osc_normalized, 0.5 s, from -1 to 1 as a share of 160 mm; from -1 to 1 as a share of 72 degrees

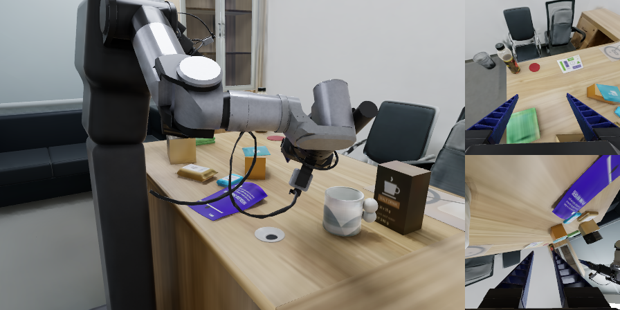R 336 -352 134, 28 71 -64, -75 58 31, 40. L 438 325 305, 77 -20 -61, -25 -97 0, 103. Camera -227 -1045 427, 45 84 -29, 88 -48 0

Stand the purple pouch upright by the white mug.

[-0.219, 0.235, -0.164, 0.212, 0.341, -0.180, 0.23, 0.000, 0.000, 0.000, 0.000, 0.000, 0.000, -1.00]
